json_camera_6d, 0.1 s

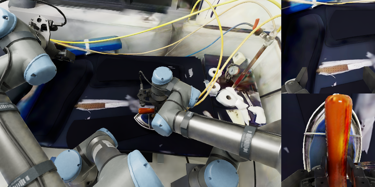R 86 99 878, 0 55 83, -3 -83 55, 33. L -330 -141 686, 2 8 100, 100 8 -3, 87. Camera 922, 1 -55 -84
{"right": {"position": [0.086, 0.099, 0.878], "rotation": [-0.999, 0.029, -0.014, -0.032, -0.832, 0.553], "gripper": 0.033}, "left": {"position": [-0.330, -0.141, 0.686], "rotation": [0.079, -0.994, 0.074, 0.997, 0.077, -0.026], "gripper": 0.087}}

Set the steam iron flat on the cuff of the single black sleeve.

{"right": {"position": [0.048, 0.108, 0.879], "rotation": [-0.989, 0.121, -0.080, -0.145, -0.825, 0.546], "gripper": 0.000}, "left": {"position": [-0.330, -0.141, 0.686], "rotation": [0.079, -0.994, 0.074, 0.997, 0.077, -0.026], "gripper": 0.087}}
